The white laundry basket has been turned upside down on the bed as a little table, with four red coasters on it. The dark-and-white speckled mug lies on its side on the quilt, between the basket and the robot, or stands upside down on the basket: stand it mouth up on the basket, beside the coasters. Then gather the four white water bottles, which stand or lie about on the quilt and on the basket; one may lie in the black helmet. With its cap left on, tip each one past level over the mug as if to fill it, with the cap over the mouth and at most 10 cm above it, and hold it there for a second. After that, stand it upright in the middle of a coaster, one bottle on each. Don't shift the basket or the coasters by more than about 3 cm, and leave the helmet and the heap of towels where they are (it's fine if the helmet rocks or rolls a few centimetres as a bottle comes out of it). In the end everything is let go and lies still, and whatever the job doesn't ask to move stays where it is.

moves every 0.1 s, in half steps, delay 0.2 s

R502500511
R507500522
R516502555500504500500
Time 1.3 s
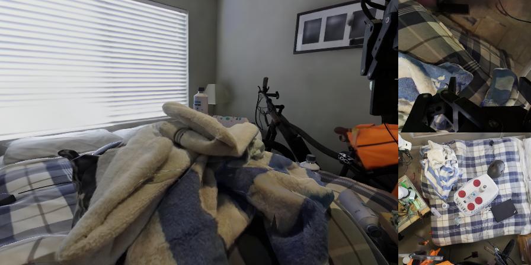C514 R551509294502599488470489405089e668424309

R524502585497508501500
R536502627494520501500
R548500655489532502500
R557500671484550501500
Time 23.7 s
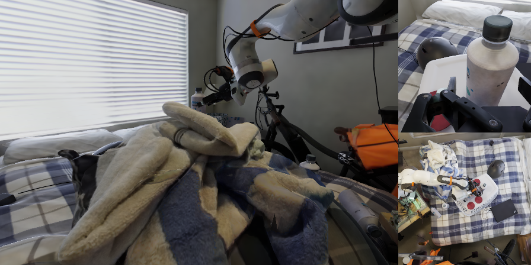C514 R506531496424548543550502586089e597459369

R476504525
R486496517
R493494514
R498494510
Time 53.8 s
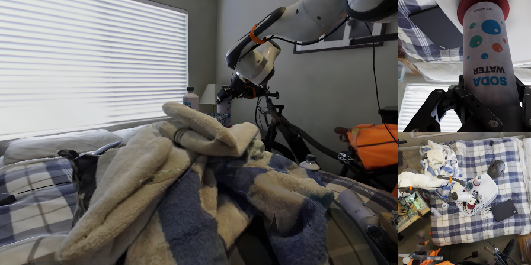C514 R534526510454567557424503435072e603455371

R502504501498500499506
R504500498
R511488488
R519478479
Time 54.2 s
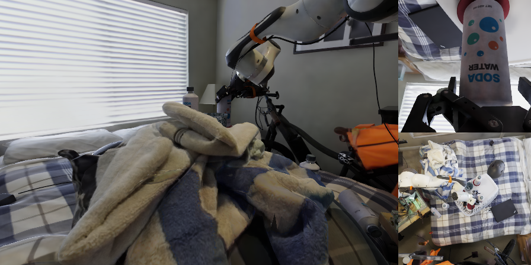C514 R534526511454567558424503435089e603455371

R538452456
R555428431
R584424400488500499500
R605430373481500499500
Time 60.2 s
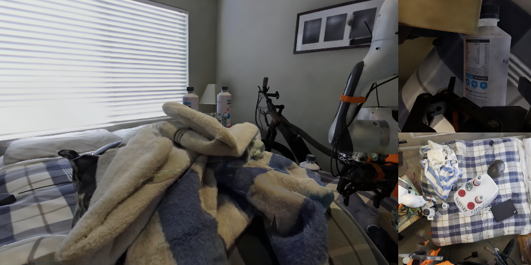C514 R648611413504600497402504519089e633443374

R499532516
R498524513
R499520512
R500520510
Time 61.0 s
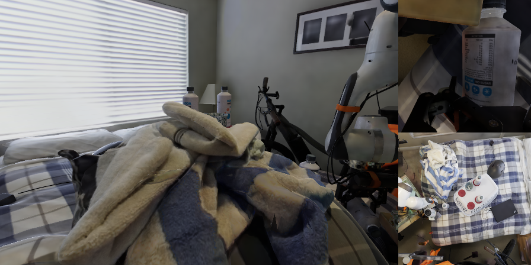C514 R648616415504600497402504520075e634449379

R500500500500500500460
R500500500500500500460
R498496503500500500460
R497490505500500500460
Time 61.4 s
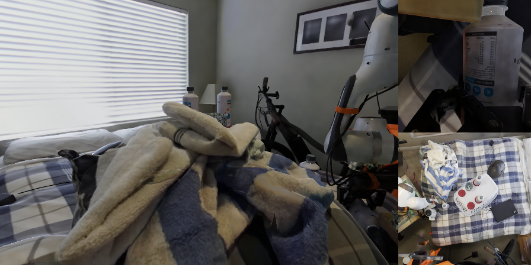C514 R648617415504600498402504520066e634450380

R493474514
R488458524
R478418543
R466380557
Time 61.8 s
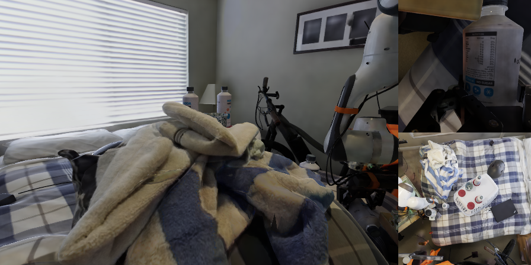C514 R648616417505600498402505519066e632448378

R455340571499512509490
R448316578500518514490
R449306577500532524490
R457306572501542530490
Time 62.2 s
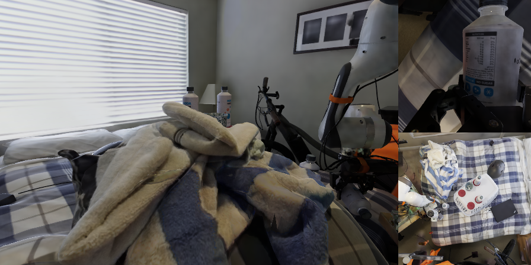C514 R644601430505600500402505520066e627442370

R461310570501554537490
R459316569502560543490
R438328569504564547490
R417338567506564548490
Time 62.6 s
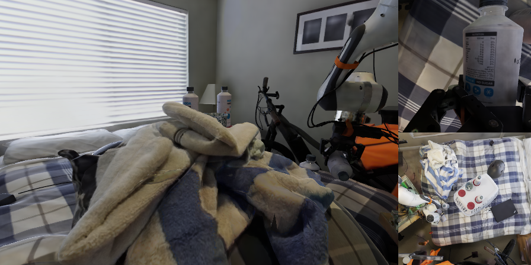C514 R638575445490599505410489541066e632432358

R391354563507560546490
R372366558508556545490
R350380552510548541490
R338390548513544538490
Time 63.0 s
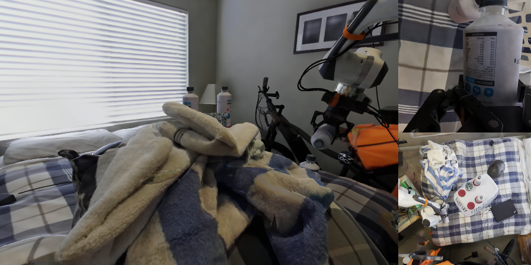C514 R626554458471594518430467563066e635427350

R332402546516536533490
R331410543519530528490
R331416543524520522490
R334418546527512517490
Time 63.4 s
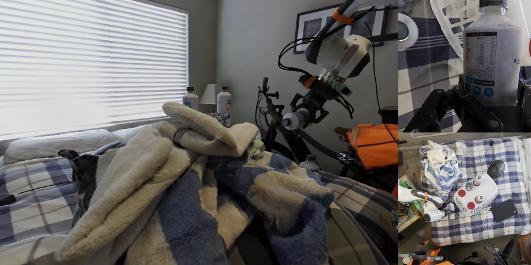C514 R600540467460586533449450570066e633426347

R335420551533502508490
R336424557538492502490
R337430562547478489490
R340432566553468480490
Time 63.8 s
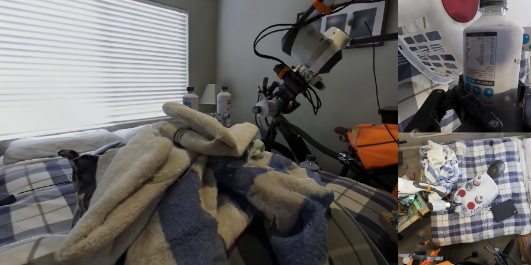C514 R574528473456576548454436561066e627427347

R344434570552464475490
R349434570550462474490
R378442564538472480490
R406450554527480485490
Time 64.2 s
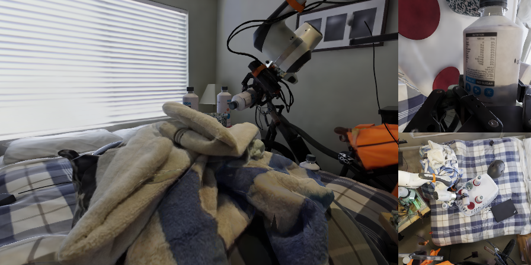C514 R550520480455568558438429534066e618431351

R443462543516490491490
R469468534509496494490
R487474525
R495476518
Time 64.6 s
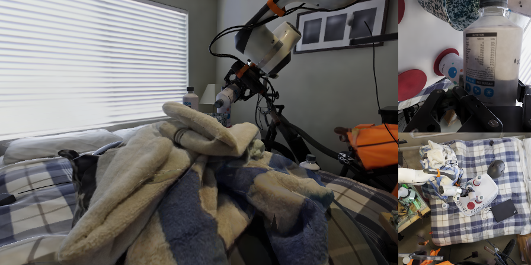C514 R537516485454565561431431521066e612435354

R498480510
R499480509
R500480507
R500480507
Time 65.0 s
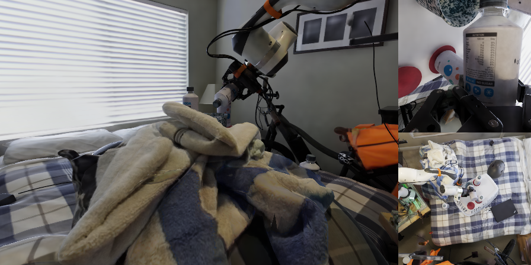C514 R537516486454564561430431520066e611436354

R499484504
R500490500
R499496497
R501498496
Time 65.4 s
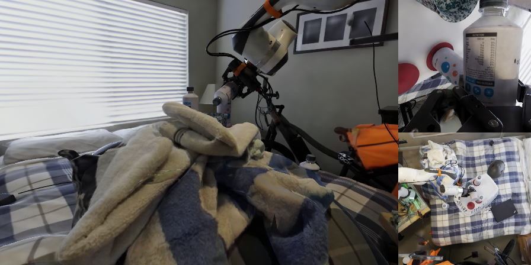C514 R537513488455564562431431520066e611436354

R501498496
R501498496
R501498496
R501498496
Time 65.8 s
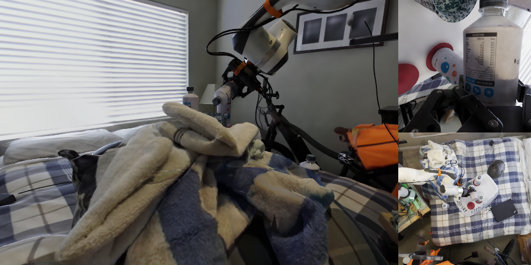C514 R537514488454564562431431521066e611436354

R502498497
R502498497
R502498497
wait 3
R502502497
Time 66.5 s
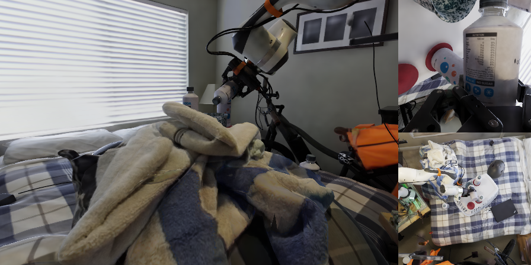C514 R536513488454564562431431521066e611436354

R502502497
R506500499
R510498500498500503490
R523492506485504519490
R536484511472508534490
R553482525454512556490
R561476538444518573490
R568482552434522588490
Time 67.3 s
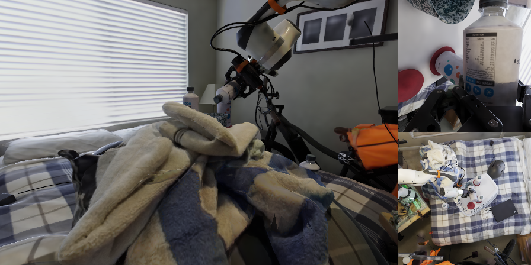C514 R541514488448566555442426533066e615435356

R569492562429524595490
R560510564426526600490
R550526569422526602490
R533548564419522602490
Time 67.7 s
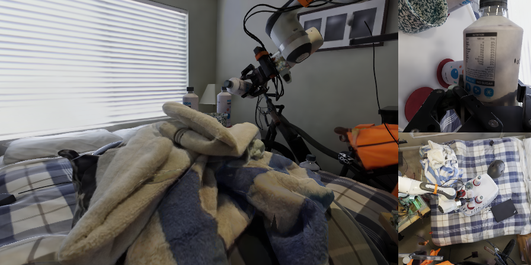C514 R553511492425553539482426565066e624435361

R521562561418518601490
R510572553418510601490
R501574547418504604490
R496580544432500587490
